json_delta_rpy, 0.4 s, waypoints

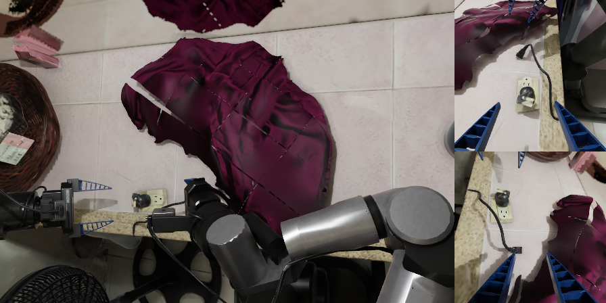R 278 151 120, 32 68 -66, 93 -8 36, 45. L 236 377 112, 9 -78 -61, -99 -12 0, 76. Camera 308 -209 866, 8 34 -94, 3 -94 -34

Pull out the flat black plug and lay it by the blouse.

{"done": true}
